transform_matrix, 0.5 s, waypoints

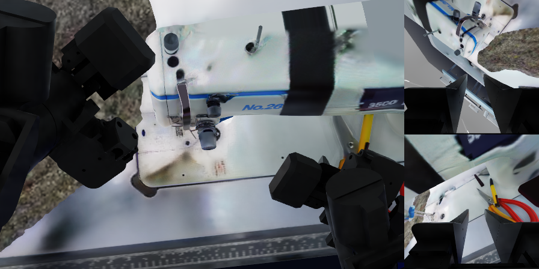R 278 -199 91, 77 -8 -64, -36 -87 -33, 30. L 353 87 305, 65 -26 -72, -28 79 -54, 31. Camera 85 -1 847, 32 -4 -95, -11 -99 0
right matrix: 0.530 -0.364 0.766 0.278 -0.487 -0.870 -0.076 -0.199 0.694 -0.333 -0.639 0.091; gripper: 0.030
left matrix: -0.706 -0.281 0.651 0.353 -0.552 0.794 -0.256 0.087 -0.444 -0.540 -0.715 0.305; gripper: 0.031

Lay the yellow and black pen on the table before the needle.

right matrix: 0.641 -0.396 0.657 0.281 -0.266 -0.918 -0.293 -0.249 0.720 0.013 -0.694 0.079; gripper: 0.029
left matrix: -0.705 -0.280 0.651 0.353 -0.552 0.793 -0.256 0.087 -0.445 -0.540 -0.714 0.305
